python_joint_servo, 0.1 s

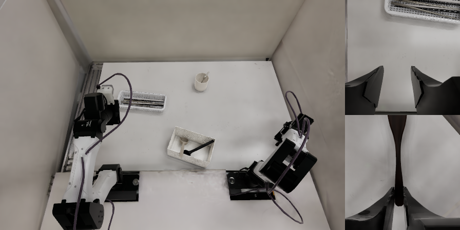R joints -45 70 29 -17 2 3, 178 -479 52, 33 -39 -86, -74 -67 2, 12. L joints 1 49 50 -44 1 1, 244 307 210, 73 1 -68, 1 -100 0, 45. Camera -173 53 951, 49 -1 -87, -2 -100 0
right.servo_j([-0.781, 1.214, 0.513, -0.298, 0.030, 0.052])
right.gripper.move(0.012)
left.servo_j([0.024, 0.855, 0.880, -0.772, 0.011, 0.014])
left.gripper.move(0.045)

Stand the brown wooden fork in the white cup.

right.servo_j([-0.786, 1.172, 0.572, -0.334, 0.025, 0.040])
right.gripper.move(0.000)
